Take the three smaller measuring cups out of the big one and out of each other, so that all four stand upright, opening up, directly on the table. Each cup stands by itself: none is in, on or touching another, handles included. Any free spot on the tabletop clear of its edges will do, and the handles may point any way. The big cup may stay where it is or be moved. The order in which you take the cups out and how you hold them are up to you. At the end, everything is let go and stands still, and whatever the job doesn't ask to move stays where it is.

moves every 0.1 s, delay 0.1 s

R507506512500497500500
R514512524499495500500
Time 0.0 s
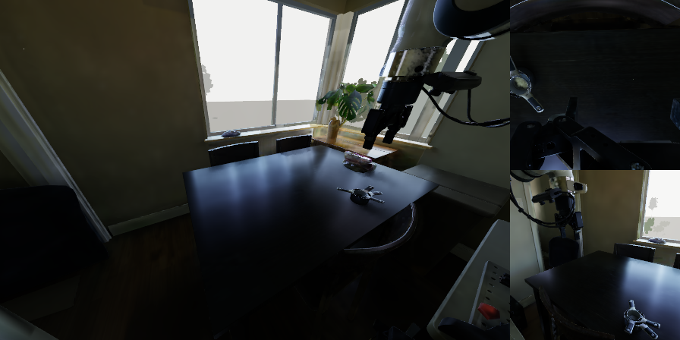C527 R588536356503600505409505458088e639427254

R516513527500494500500
R520516536500493500500
R521517541500491499500
R523519545500490499500
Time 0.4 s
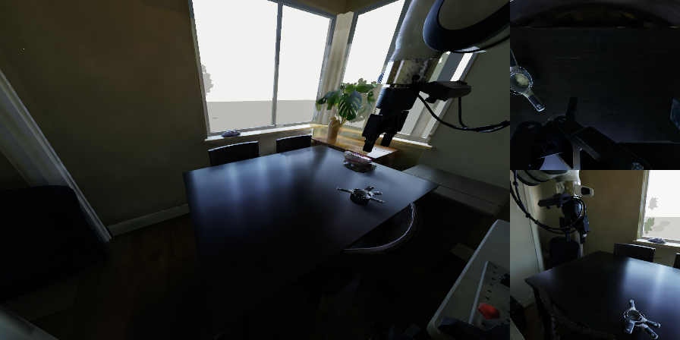C527 R593540363501600504412503453088e638426260

R518514537500492499500
R518517537500492499493
R518518539500491499493
R521521543500490499494
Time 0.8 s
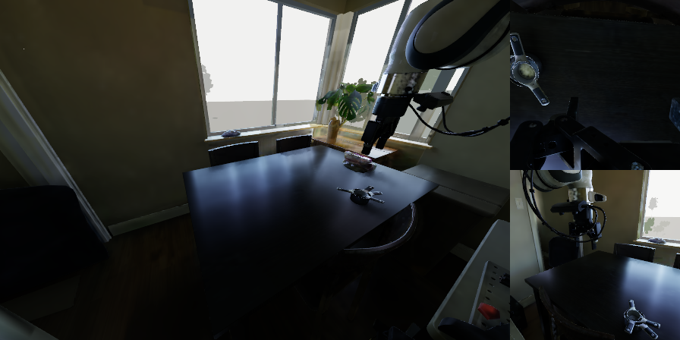C527 R598546371501600503415502447080e635426269

R517517536500492499500
R517520536500492499493
R517522537500492499493
R519525541500491500494
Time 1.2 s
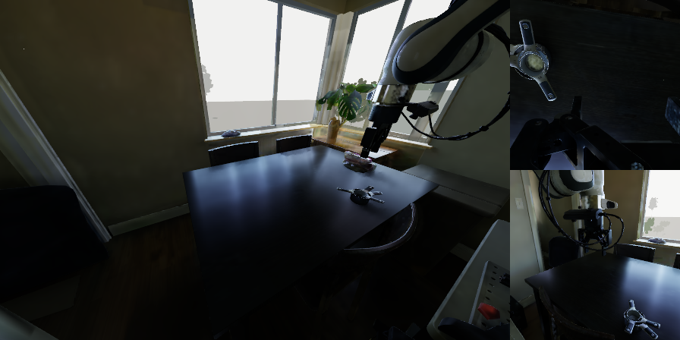C527 R604552380501600503419503441073e632427279

R515520534500493500500
R514523534500493500494
R513525535500492501494
R515529538500491501494
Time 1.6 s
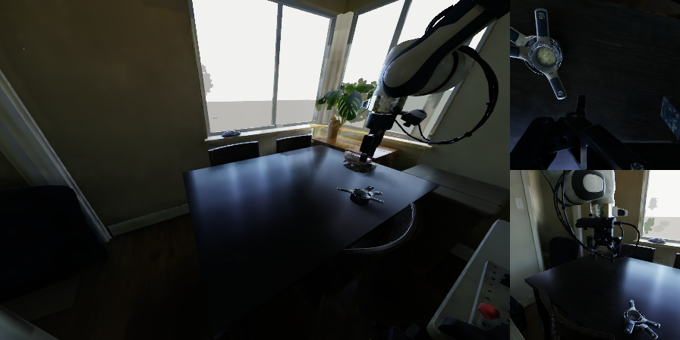C527 R609559388502600502424503435068e629429289

R512523532500493501500
R513526532500493501494
R512528533500492502494
R514532536500491502495
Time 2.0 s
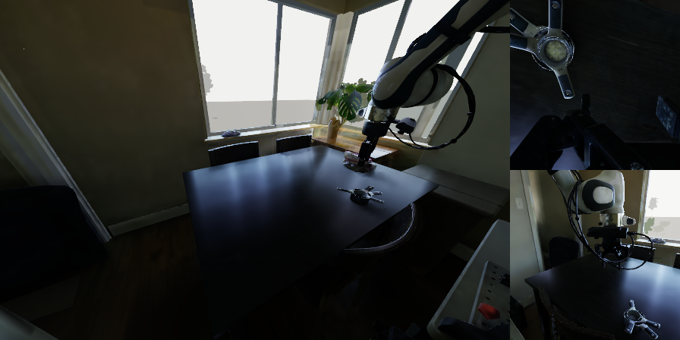C527 R613567394502600501429502430061e626432299

R511525530500493501500
R511529531500493501494
R510531532500492501494
R511535534500491502495
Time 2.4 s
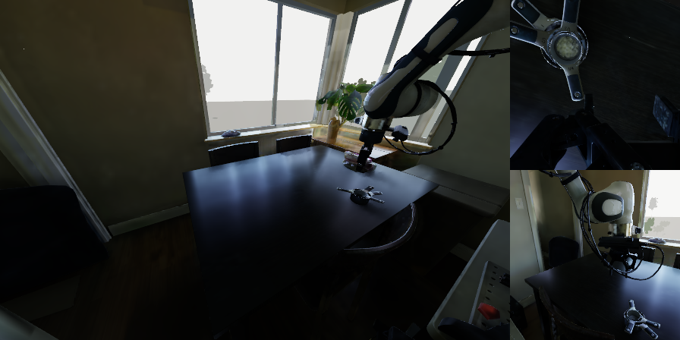C527 R617575401502600500434502425055e624437309

R509528528500493502500
R508531528501493502500
R506530527501493502500
R504529526501493502500
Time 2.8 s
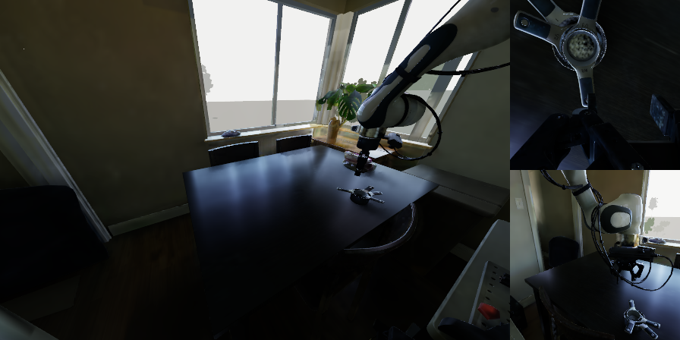C527 R621585406502600499439501421056e623443318

R504526524501494502500
R503523522501495502500
R502519519501496503500
R500515517501496503500
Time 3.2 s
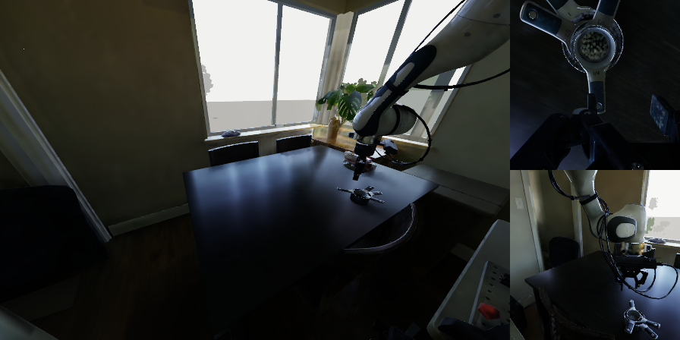C527 R623592410502600499443500418056e623448324

R500511516501497503500
R499509515502497502500
R499508514502497502500
R499509513502497502500
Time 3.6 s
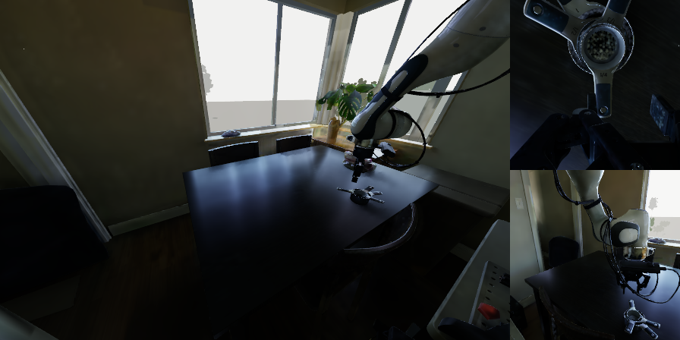C527 R624595412502600498445500416056e624451327

R499509512501497502500
R499506511501498502500
R499504511501499502500
R499501510502499502500
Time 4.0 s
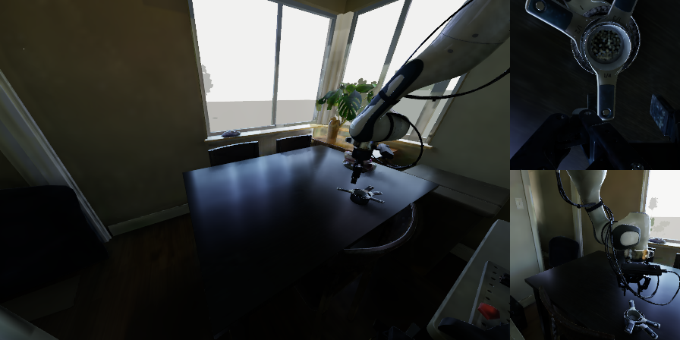C527 R624598413502600498446500416056e624452329

R498500508502499503500
R498499508502499503500
R498499507502499503500
R499499506
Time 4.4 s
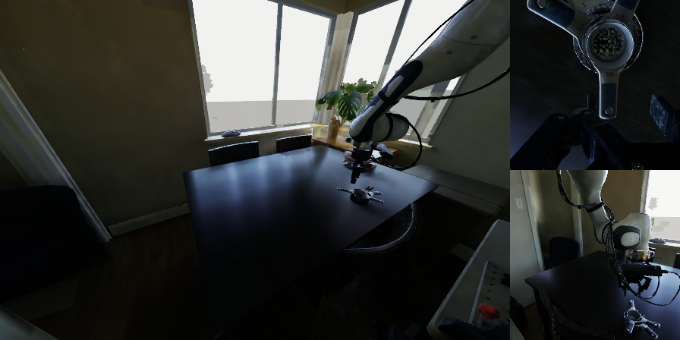C527 R624598414501600499447500415056e624453329

R499500504
R499501502
R499501501
hold
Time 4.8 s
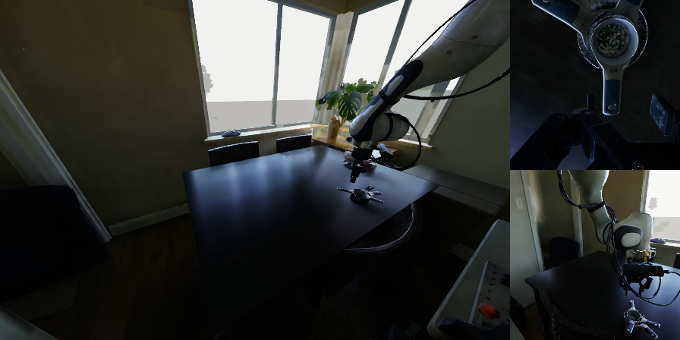C527 R624598415500600500447500415056e625453329

hold
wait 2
R496514504
R493528508
R493527507
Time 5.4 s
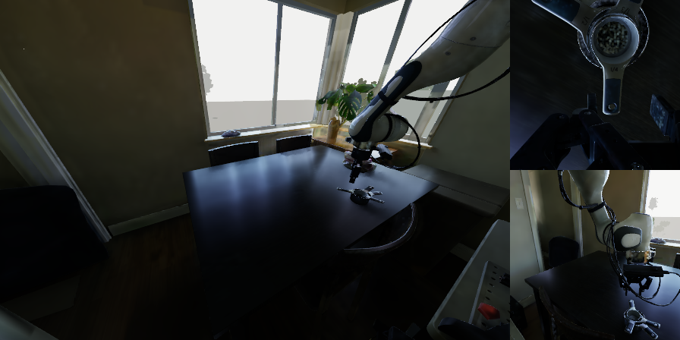C527 R623600416499600500447500415056e625455331

R495535506499499499500
R497539506
R498537505
R499535505
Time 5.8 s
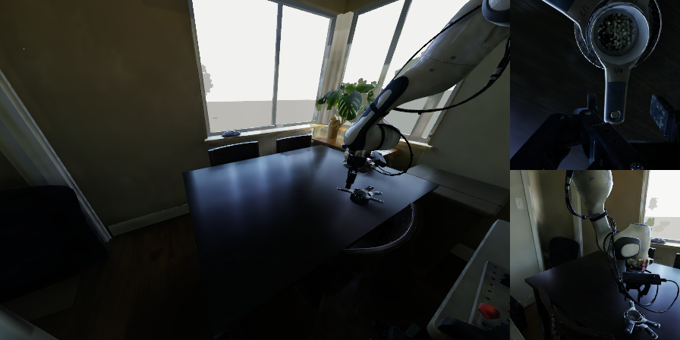C527 R621610417500600499448499415056e624461336

R500525504
R500517504
R500508504
R500503503
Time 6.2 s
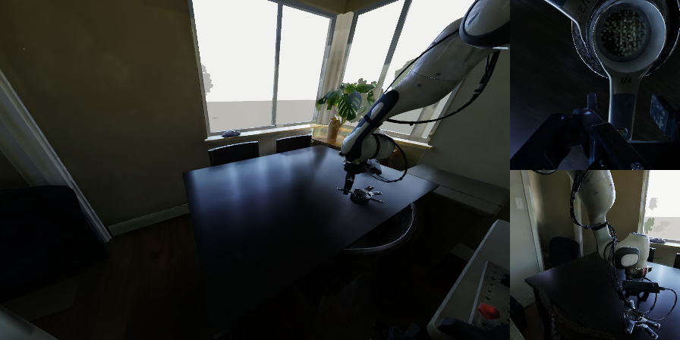C527 R622617417500600499448499414056e623466339

R500500502
hold
hold
hold
R499500500500500500460
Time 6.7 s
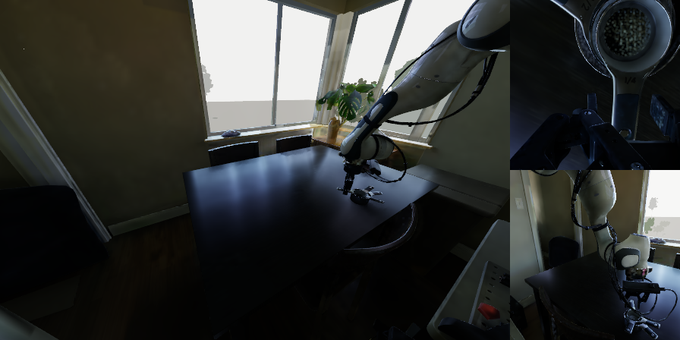C527 R622618418500600499448500415056e623467339

R500500500500500500460
R500500500500500500460
R500500500500500500460
R500500500500500500466
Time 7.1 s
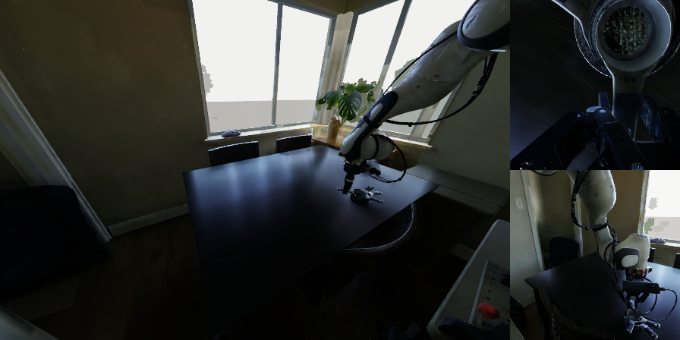C527 R621618418500600499448499415027e623467339

R500500500500500500474
R500500500500500500474
R500500500500500500474
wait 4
R500495499
R500490498
R500480497
R500470495
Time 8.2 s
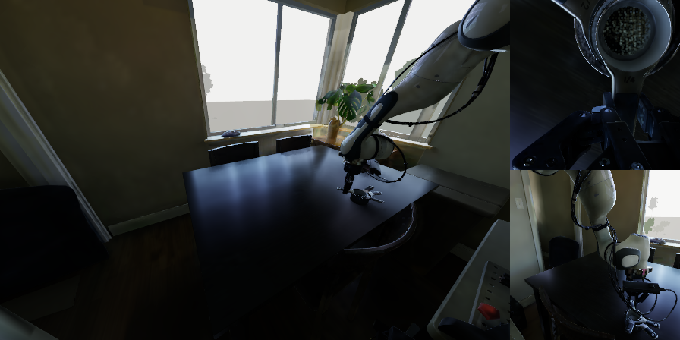C527 R621617418500600500448500415026e624466339

R500460494
R501453490
R502462487
R503473485
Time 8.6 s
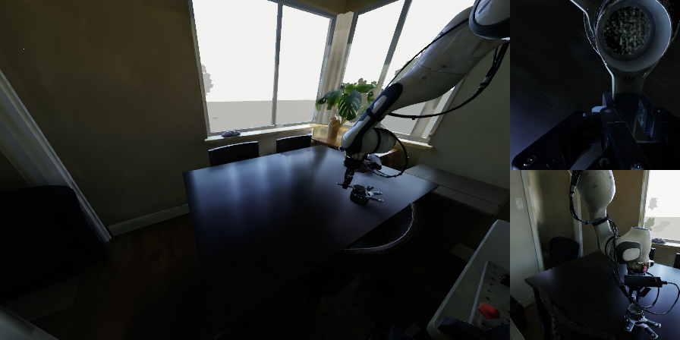C527 R620608420499600502448501415026e624462337

R504484484497500499490
R504491484497500498490
R504493485497500498490
R504493489
